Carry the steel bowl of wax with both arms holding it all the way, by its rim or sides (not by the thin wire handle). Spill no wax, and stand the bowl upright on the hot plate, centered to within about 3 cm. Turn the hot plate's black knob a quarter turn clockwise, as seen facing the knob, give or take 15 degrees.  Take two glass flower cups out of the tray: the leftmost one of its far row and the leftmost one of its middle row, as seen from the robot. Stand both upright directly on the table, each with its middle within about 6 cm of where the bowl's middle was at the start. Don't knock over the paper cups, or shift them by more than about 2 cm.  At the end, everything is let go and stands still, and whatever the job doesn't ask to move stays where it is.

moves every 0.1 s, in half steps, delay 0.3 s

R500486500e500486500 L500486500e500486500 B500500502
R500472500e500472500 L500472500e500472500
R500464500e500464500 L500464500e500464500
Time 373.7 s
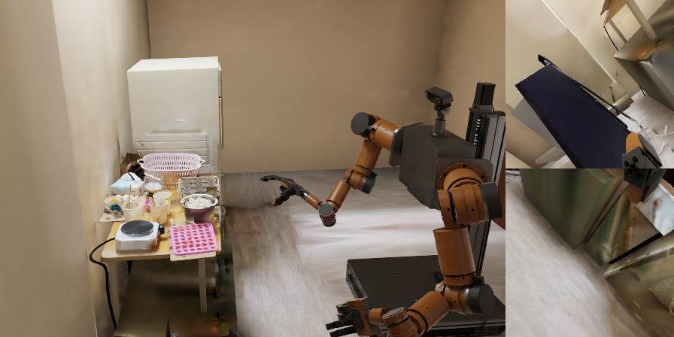C521 R527762839431569480524496403150e636733848 L572788584414536463462504592151e668737580 E500523

R500464500e500464500 L500464500e500464500
R500464498e500464500 L500464500e500464500
R500464500e500464500 L500464500e500464500
R500464500e500464500 L500466500e500464500
R500464500e500464500 L500466500e500464500
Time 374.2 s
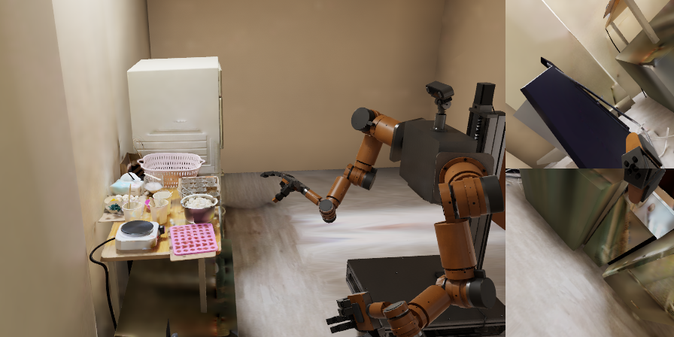C521 R527756839431569480524496403150e636728848 L572782584414536463462504592151e668732580 E500523

R500464500e500464500 L500464500e500464500
R500464500e500464500 L500464500e500464500
R500464500e500464500 L500464500e500464500
R500464500e500464500 L500464500e500464500
R500464500e500466500 L500464500e500466500
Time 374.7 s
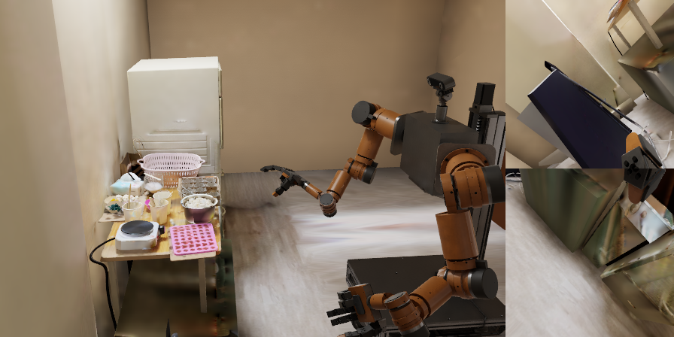C521 R527747839431569480524495403150e636719848 L572774584414536463462504592151e668723580 E500523

R500464500e500466500 L500464500e500466500
R500464500e500464500 L500464500e500464500
R500464500e500464500 L500464500e500464500
R500464500e500464500 L500464500e500464500
R500464500e500464500 L500464500e500464500
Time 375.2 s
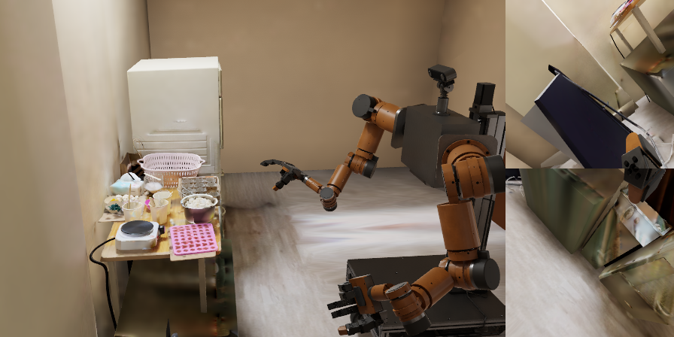C521 R527737839431569480524496403150e636710848 L572764584414536463462504592151e668714580 E500523

R500464500e500464500 L500464500e500464500
R500466500e500464500 L500464500e500464500
R500464500e500464500 L500464500e500464500
R500464500e500464500 L500466500e500464500
R500464500e500464500 L500464500e500464500
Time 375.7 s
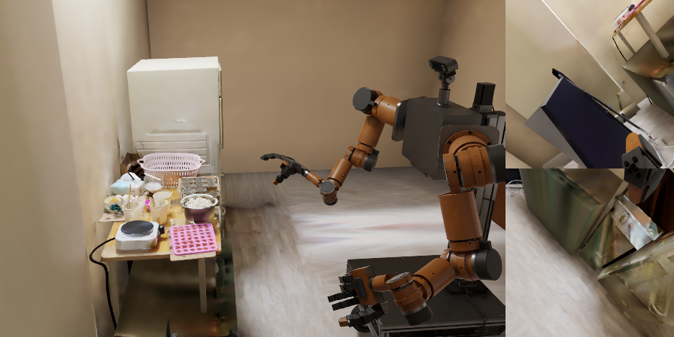C521 R527730839431569480524496403150e636702848 L572756584414536463462504592151e668706580 E500523

R500464500e500464500 L500464500e500464500
R500464500e500464500 L500464500e500464500
R500464500e500464500 L500464500e500464500
R500464500e500464500 L500464500e500464500
R500464500e500464500 L500464500e500464500
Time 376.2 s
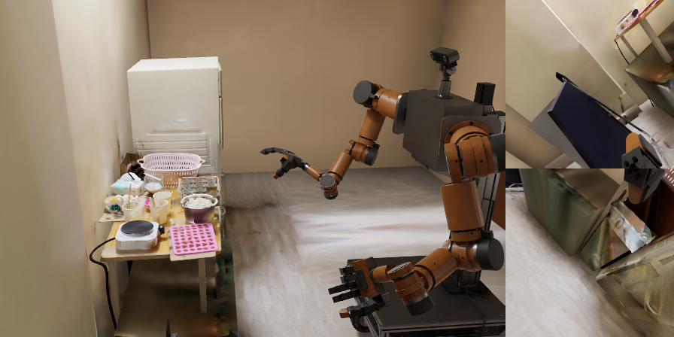C521 R527720839431569480524496403150e636692848 L572747584414536463462504592151e668696580 E500523

R500464500e500464500 L500464500e500464500
R500464500e500466500 L500466500e500466500
R500466500e500466500 L500466500e500466500
R500466500e500464500 L500464500e500464500
R500464500e500464500 L500464500e500464500
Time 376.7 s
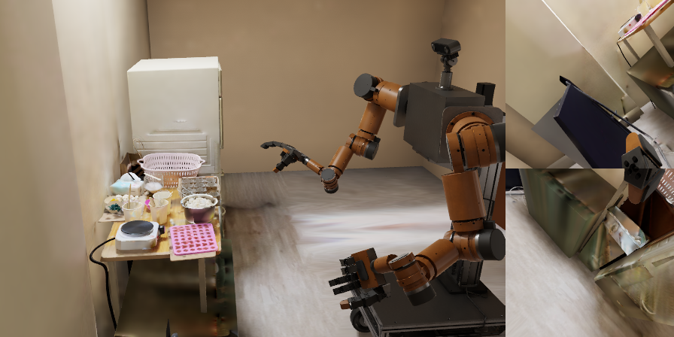C521 R527711839431569480524496403150e636683848 L572738584414536463462504592151e668687580 E500523

R500464500e500464500 L500464500e500464500
R500464500e500464500 L500464500e500464500
R500464500e500464500 L500464500e500464500
R500464500e500464500 L500464500e500464500
R500464500e500464500 L500464500e500464500
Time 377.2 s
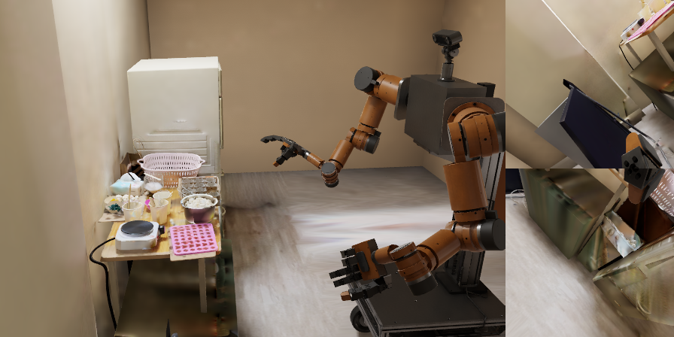C521 R527703839431569480524496403150e636676848 L572730584414536463462504592151e668679580 E500523

R500466500e500466500 L500466500e500466500
R500480500e500480500 L500480500e500480500
R500494500e500494500 L500494500e500494500
Re500500500 Le500500500
Re500500500 Le500500500
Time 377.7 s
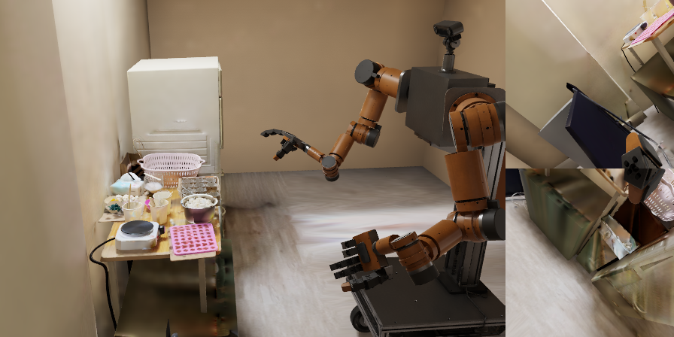C521 R527694839431569480524496403150e636667848 L572721584414536463462504592151e668671580 E500523

Re500500500 Le500500500
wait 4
E500630
E500630
E500589
E500526
hold
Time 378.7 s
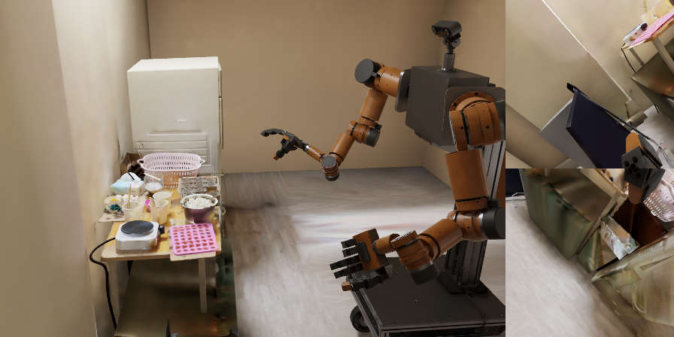C521 R527694839431569480524496403150e636666848 L572721584414536463462504592151e668670580 E500533

hold
R499502494500498496500 L494504526496508502500
R497506488501496494500 L489512549492516501500
R498506480499496490500 L487514571490524503500
R496508476499496488500 L484514585487530507500
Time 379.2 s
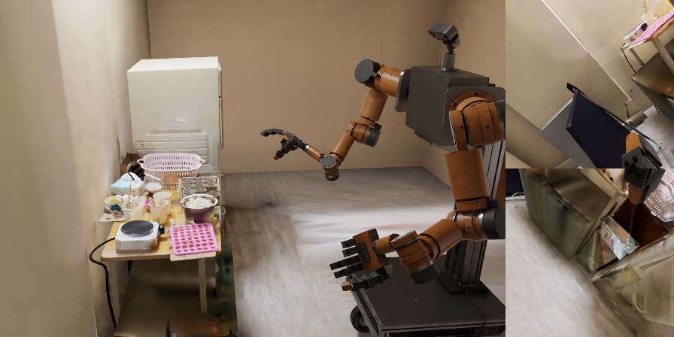C521 R527694839431569480524496403150e636666848 L572721584414536463462504592151e668670580 E500549

R497510472499492488500 L484514599485536509495
R499510466501490486500 L485514609483540510495
R502510460502488484494 L488510619481546514500
R502512456502488482494 L492506626480552516500
R505510452502486482500 L497500632478556520500
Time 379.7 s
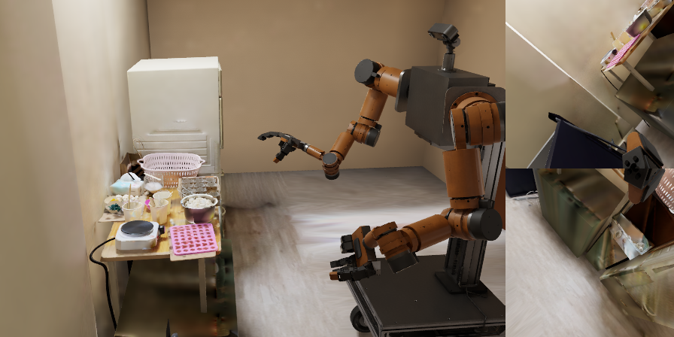C521 R526697832440577476529493405150e636666849 L568725606405528485489515598146e663669584 E500549

R507510446504484480500e495496512 L501496635476558524500
R514510441504480480500e495496514 L507490635473564528494
R516506435504478482500 L509486634473568531494
R522506436506478480494 L514480628470570537500
R525504432508476481494 L520478625470572539500
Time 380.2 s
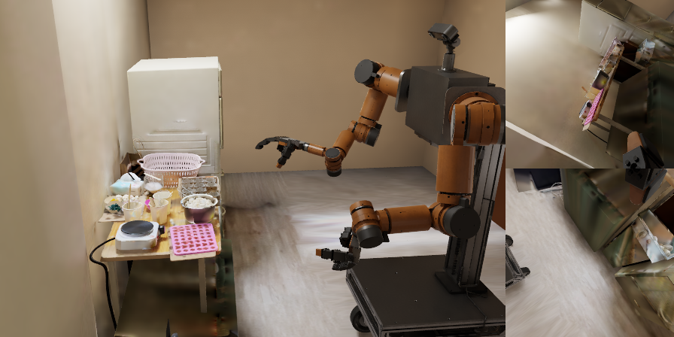C521 R527700819459587472540490409145e636666850 L567726641406511531533539586144e655667589 E500549

R531502429508472483500 L523474617468574543495
R535500429508470483500 L524472607467576545495
R539498429510470485495 L525470597467576547500
R543494428509470487495 L524468587467574551500
R547492430509468489500 L521466576465574553495
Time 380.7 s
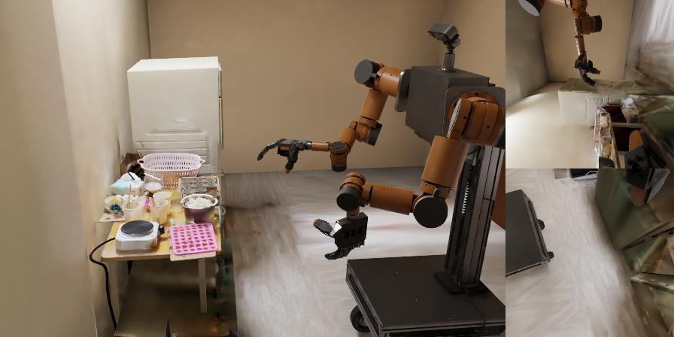C521 R534702801482594472559487420138e637666852 L572722673446500584555575536135e644662597 E500549

R551490433511468489500e495496514 L519466568463574553495
R552490437511468491500e493496511 L514464560464570555500
R552486437509466493500 L511462551464568555500
R554484445511468495494 L508462543462564555495
R555482447508468497494 L504460539464560555500
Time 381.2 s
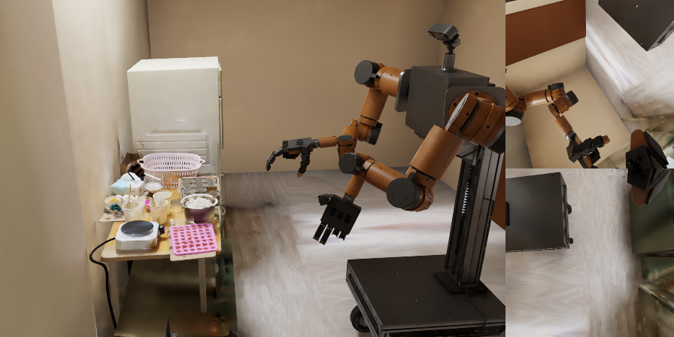C521 R547700782501598480578486439133e637665854 L578714694510522597515596476130e635654604 E500549

R555482451508470497500 L503458534467556553500
R550482457508472499500 L499458530469550551500
R548482461506472499500 L497458528469546547500
R546482466506474501500 L497460526471542545500
R541484470504478500496 L498462522476534542500
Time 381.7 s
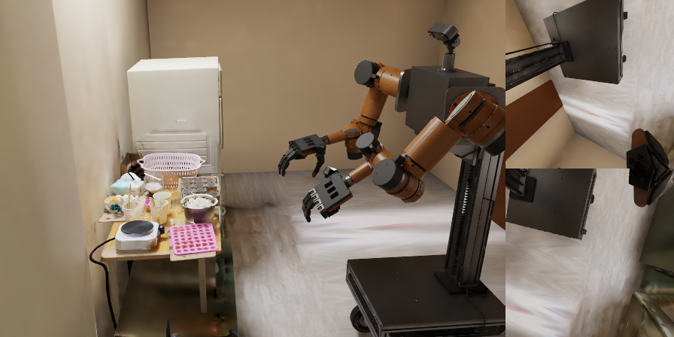C521 R561696768510599491592488464126e637665856 L580704704536565567449574456126e628647608 E500549

R537486473504482500500 L500464518478530538500
R530486479504484502500 L500468516483526530495
R526488484502486502500 L501474512486520525495
R515494493500494500500 L499486506493510513500
R504498498 L502496502
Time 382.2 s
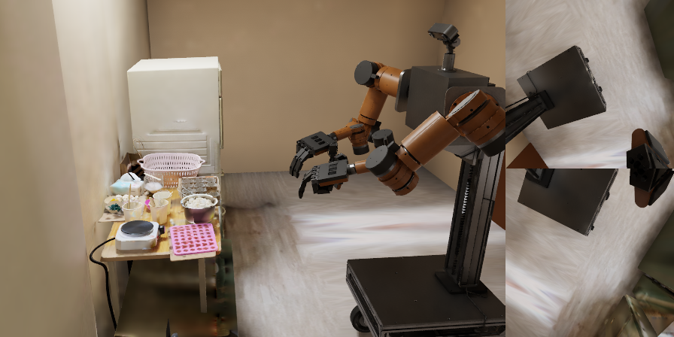C521 R572692760510599498598489483121e637664858 L579694710523590536413536467123e623642610 E500549

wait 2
B505501500
B510501500
B515502501
B519502501
B521503501
B521504501
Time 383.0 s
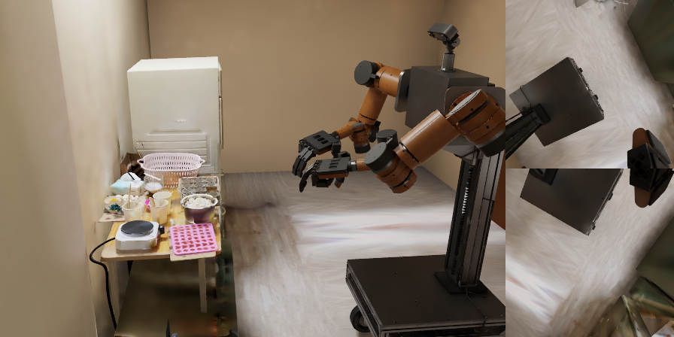C521 R574690758510599499599490488122e636664858 L579691711518594531408527471120e621640610 E500549

B521504501
B521505501
B521505501
B522505501
B522505501
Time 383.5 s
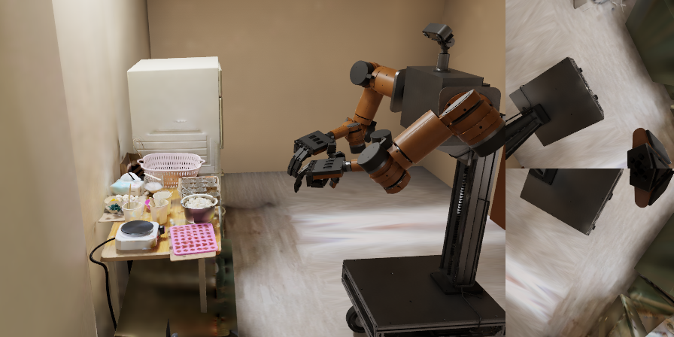C521 R569690757510599499599490488122e631664857 L574691710518594531408527471120e616640609 E500549

B522504502
B522504502
B521504502
B521505502
B521505501
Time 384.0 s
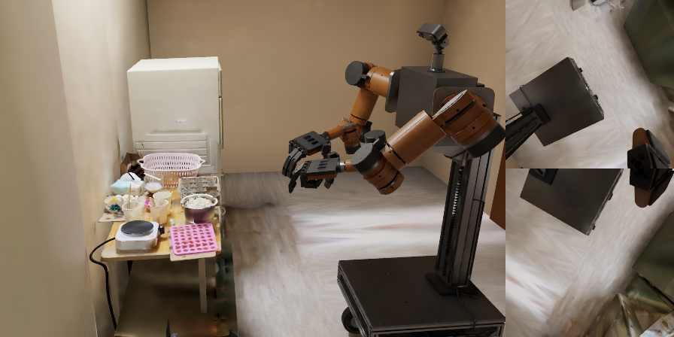C521 R562690755510599499599490488122e624664856 L567691708518594531408527471120e610640607 E500549

B521505501
B521505501
B521504502
B521504502
B522504502
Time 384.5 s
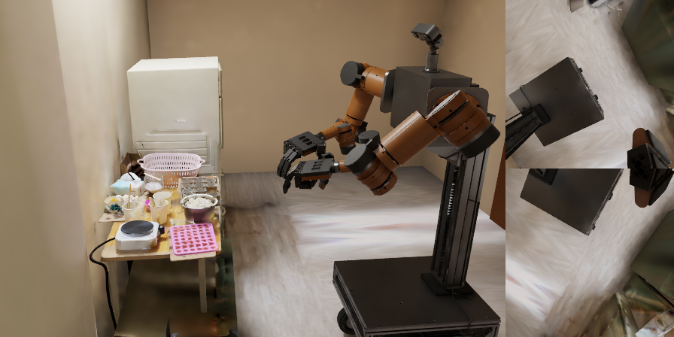C521 R556690754510599499599490488122e617664854 L561691707518594531408527471120e604640606 E500549

B522505502
B522505501
B522505501
B521505501
B521505502
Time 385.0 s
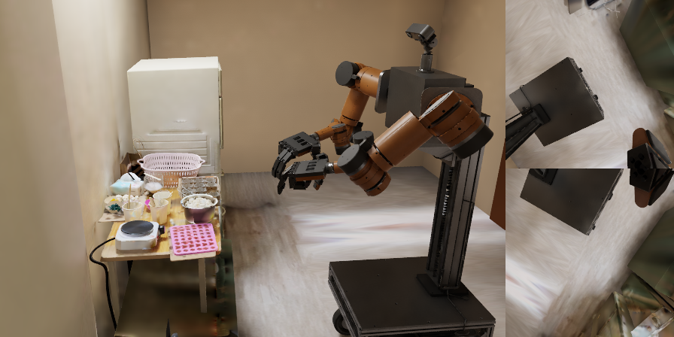C521 R550690752510599499599490488122e611664853 L555691705518594531408527471120e599640604 E500549

B521504502
B521504502
B521504502
B522505501
B522505501
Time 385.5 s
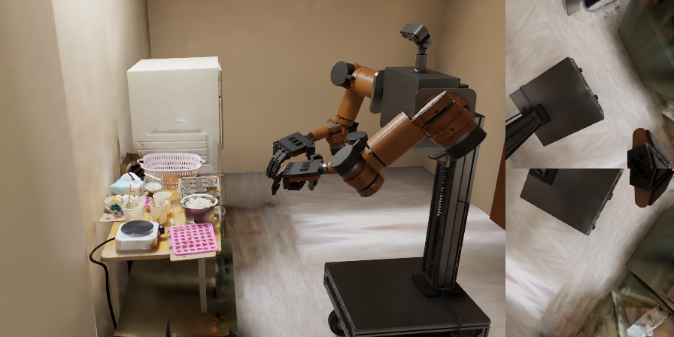C521 R543690750510599499599490489122e604664851 L549691703518594531408527470120e592640602 E500549

B522505501
B522505502
B521505502
B521504502
B521504502
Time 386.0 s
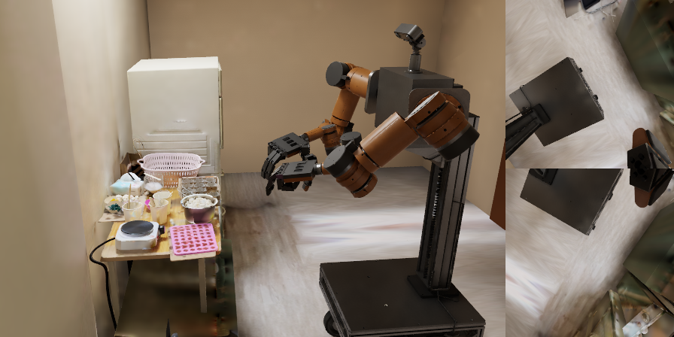C521 R537690748510599499599490489122e598664849 L542691701518594531408527470120e586640601 E500549

B521504501
B521505501
B521505501
B522505501
B522505502
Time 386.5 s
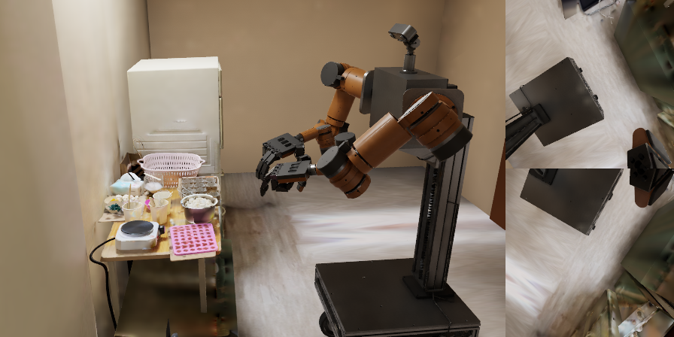C521 R531690747510599499599490489122e591664848 L536691700517594531408527470120e580640599 E500549

B522504502
B522504502
B521504502
B521505501
B521505501
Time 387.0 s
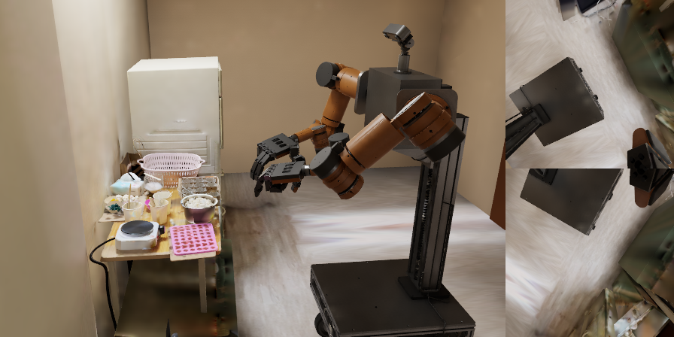C521 R525690745510599499599490489122e585664846 L530691698517594531409527470120e574640597 E500549

B521505502
B521505502
B522505502
B522504502
B522504501
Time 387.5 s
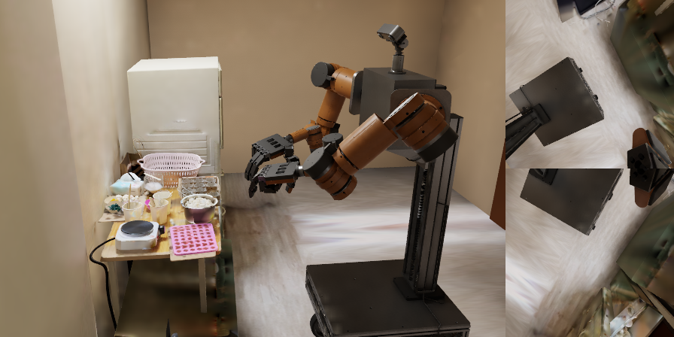C521 R518690743510599499599490489122e578664844 L524691696517594531409527470120e568640596 E500549

B522504501
B521505501
B521505502
B521505502
B521505502
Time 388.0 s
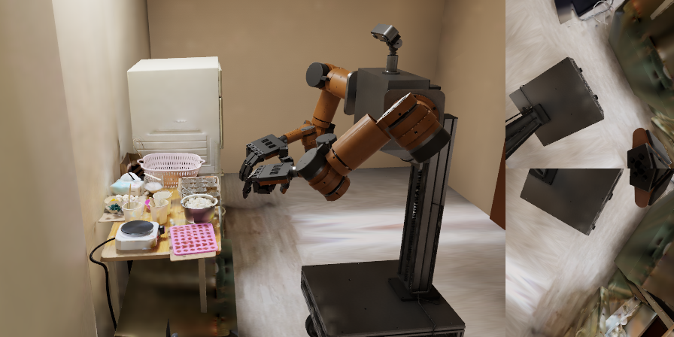C521 R512690741510599499599490490122e572664843 L518691694517594531409527469120e562640594 E500549

B521504502
B521504501
B522504501
B522505501
B522505501
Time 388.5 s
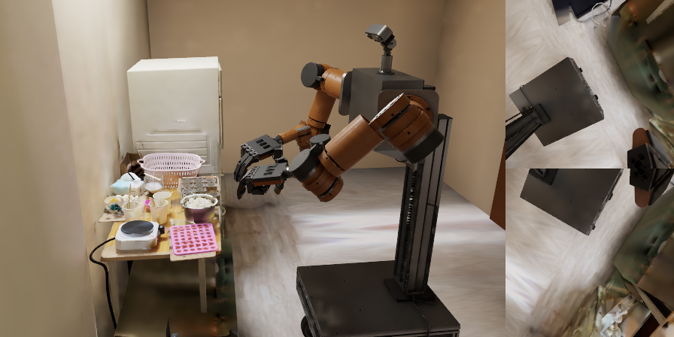C521 R506690739510599499599490490122e565664841 L512691692517594531409527469120e557640592 E500549

B522505502
B521505502
B521505502
B521504502
B521504501
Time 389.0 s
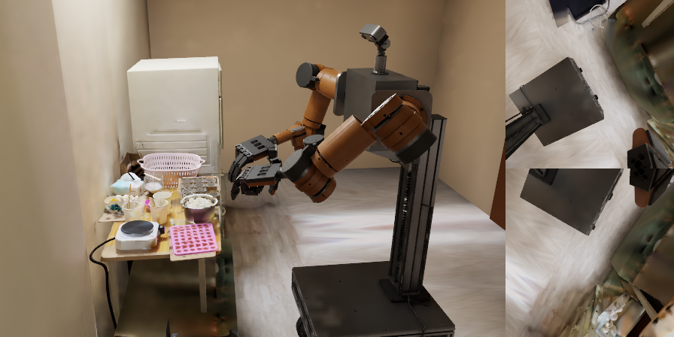C521 R500690737510599499599490490122e559664839 L506691690517594531409527469120e551640590 E500549

B522504501
B522504501
B522505502
B522505502
B521505502
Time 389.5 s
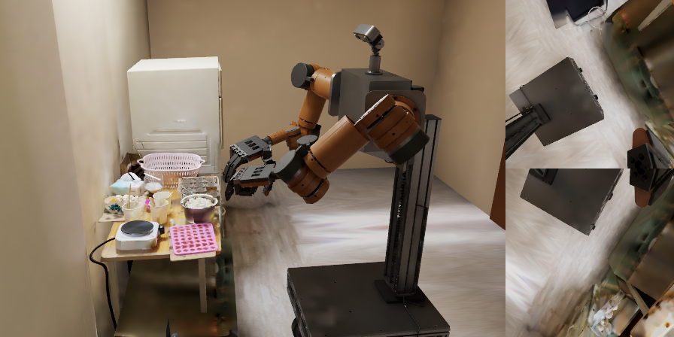C521 R494690736510599499599490490122e553664837 L500691689517594531409527469120e545640589 E500549

B521505502
B521505501
B521504501
B521504501
B522504502
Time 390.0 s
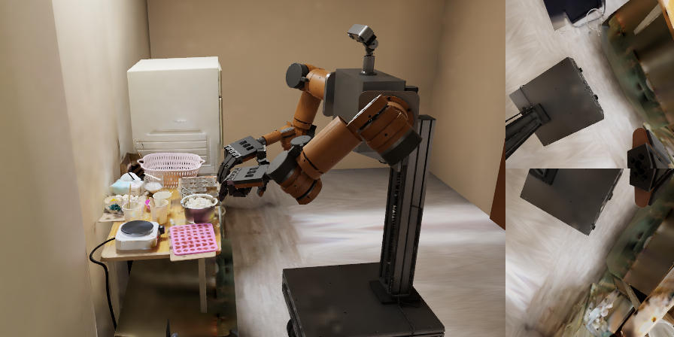C521 R487690734510599499599490491122e546664836 L493691687517594531409527468120e539640587 E500549

B522505502
B522505502
B522505502
B521505501
B521504501
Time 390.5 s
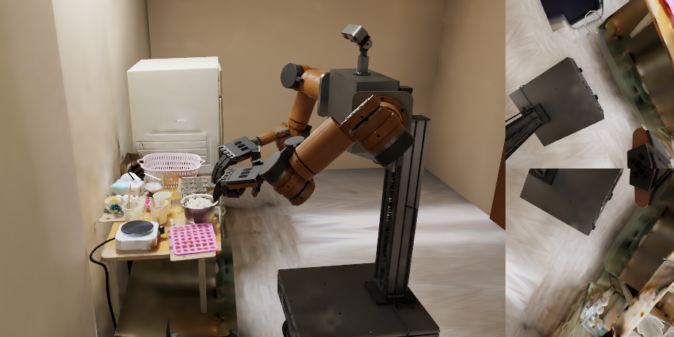C521 R481690732510599499599490491122e540664834 L487691685517594531409527468120e533640585 E500549

B521504502
B521504502
B517504501
B512503501
B507503501
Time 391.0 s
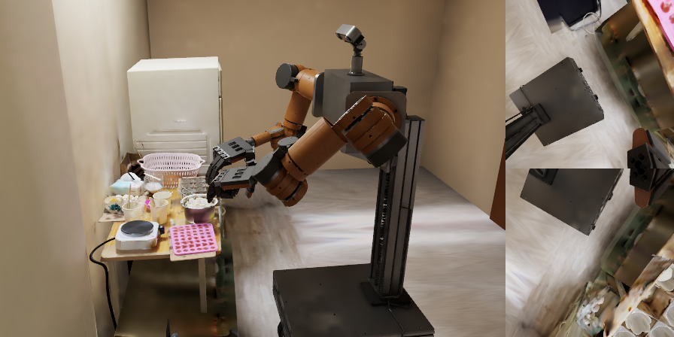C521 R476690730510599499599490491122e534664832 L482691683517594531409527468120e528640583 E500549

hold
hold
hold
hold
B506502500
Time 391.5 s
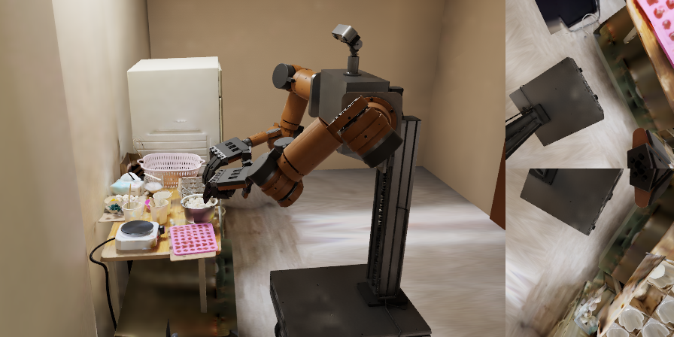C521 R472690729510599499599490491122e529664831 L478691682517594531409527468120e524640582 E500549

B511503500
B516503499
B519504499
B521504499
B521504499
B521504499
B521504499
B521504499
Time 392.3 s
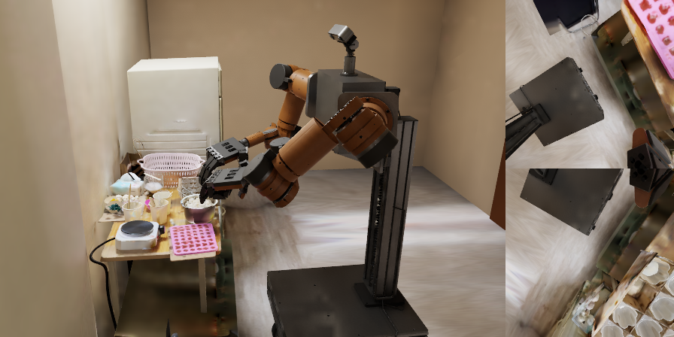C521 R468690728510599499599490491122e526664830 L474691681517594531409527468120e520640581 E500549

B522504499
B522504499
B522504499
B522504499
B521504499
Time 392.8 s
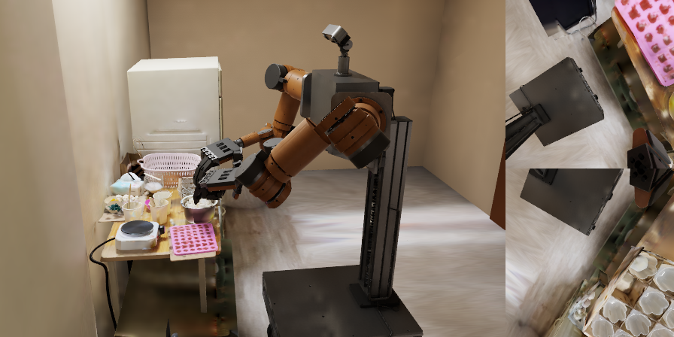C521 R462690726510599499599490491122e520664829 L469691680517594531409527468120e515640580 E500549

B521504499
B521504499
B521504499
B521504499
B521504499
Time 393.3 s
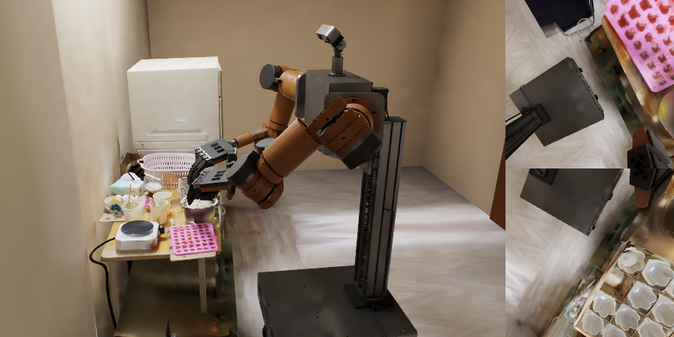C521 R455690725510599499599490491122e513664827 L462691678517594531409527468120e508640578 E500549

B521504499
B521504499
B521504498
B521504498
B521504498
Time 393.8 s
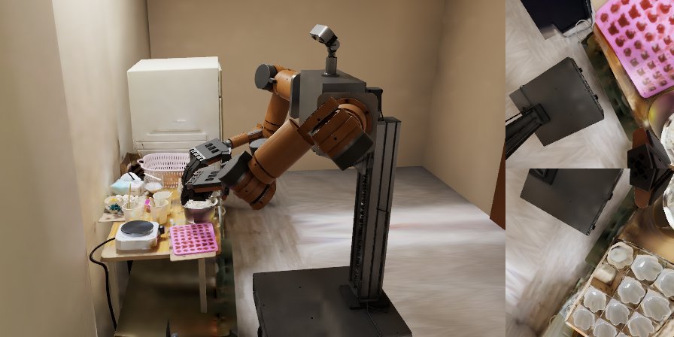C521 R449690723510599499599490491122e507664826 L456691677517594531409527468120e502640577 E500549

B522504499
B522504498
B522504498
B521504498
B516504499
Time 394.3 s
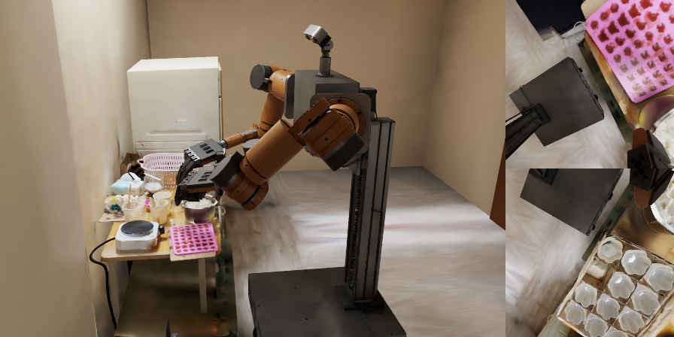C521 R443690722510599499599490491122e502664825 L450691675517594531409527468120e496640576 E500549

B511503499
B507503499
hold
hold
hold
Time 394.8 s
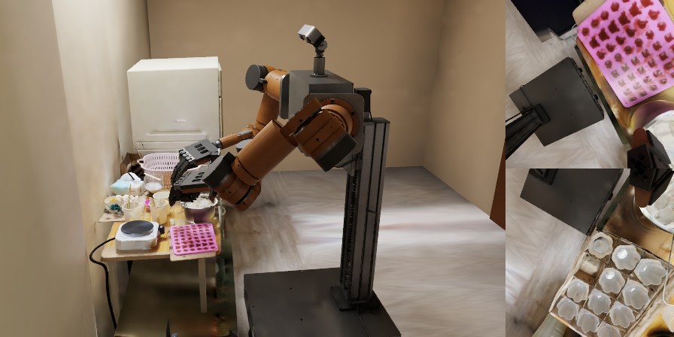C521 R438690721510599499599490491122e497664823 L444691675517594531409527468120e490640575 E500549

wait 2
R502508502 L501508504
R503518504 L503516508
R509536511502498500500 L508534515
R510548515 L512548520
R506550513 L510550513
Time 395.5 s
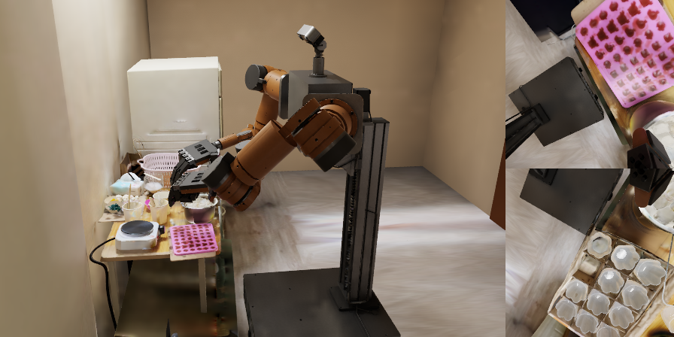C521 R438691721510599499599490491122e497664824 L444693675517594531409527468120e490641575 E500549

R503548506 L505546507500502500500
R502538502 L501536504
R502528498 L501528504
R503516492 L503516508
R505506491 L503508510
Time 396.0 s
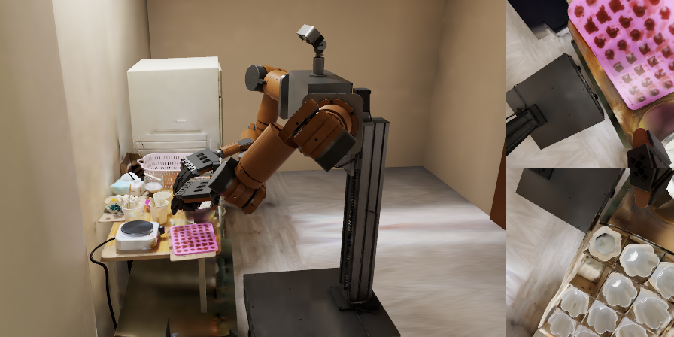C521 R440703723510599499599490491122e498664828 L445704678517593531409527469121e495645579 E500549

R505502491 L503502510
R503502492 L501500508
R501500496500498500488 L501500504500500500488
R500500498500498500488 L500500502500500500488
hold
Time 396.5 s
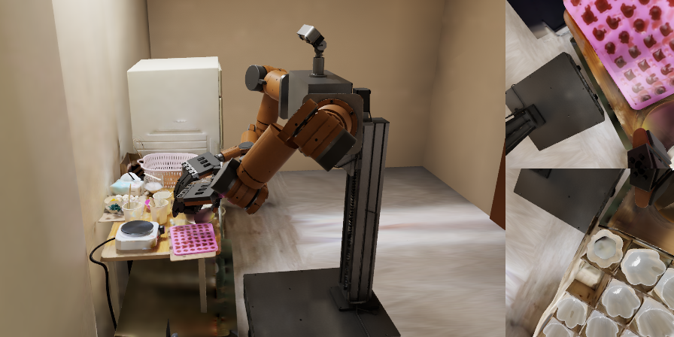C521 R440706722510599500599490491122e499664826 L446707680517594531409527469121e497646582 E500549

hold
hold
hold
hold
R500500500500500500489 L500500500500500500489
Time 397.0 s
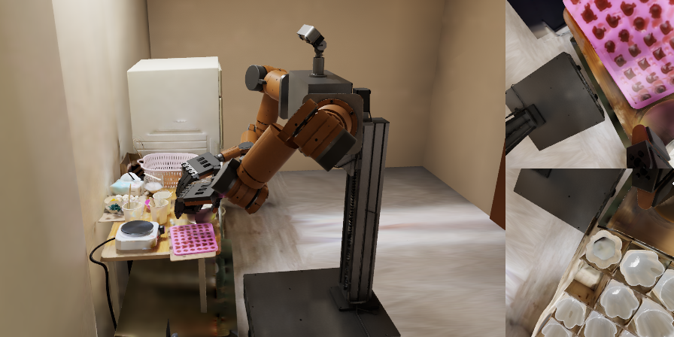C521 R440706721510599500599490492110e498664826 L446707681517594531409527469109e498646582 E500549

R500500500500500500489 L500500500500500500489
hold
hold
hold
hold
hold
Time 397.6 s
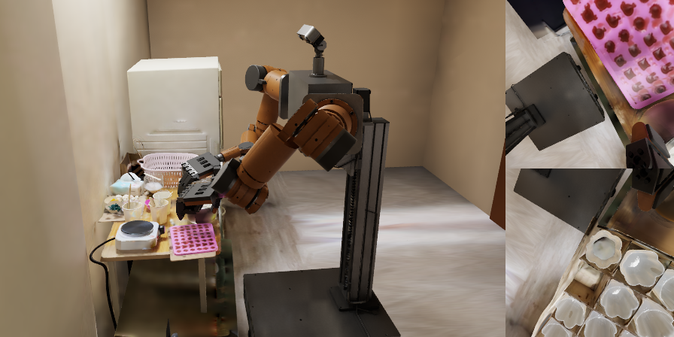C521 R440706721510600500599490492099e498664826 L446707681517594531409527469098e498646582 E500549

R500500500500500500490 L500500500500500500489
R500500500500500500490 L500500500500500500489
hold
hold
hold
hold
